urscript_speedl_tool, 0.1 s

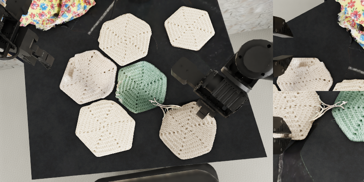R 153 823 179, 0 100 1, 68 -1 73, 9. L -338 754 319, 0 100 0, 96 0 -29, 43. Camera 853, -6 96 28, 100 6 0

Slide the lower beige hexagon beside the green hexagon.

speedl(in_tool([0.079, -0.104, 0.006, 0.09, 0.00, -0.16]), a=5) # right
rq_move(255) # right
speedl(in_tool([0.000, 0.000, 0.000, 0.00, 0.00, 0.00]), a=5) # left
rq_move(152) # left
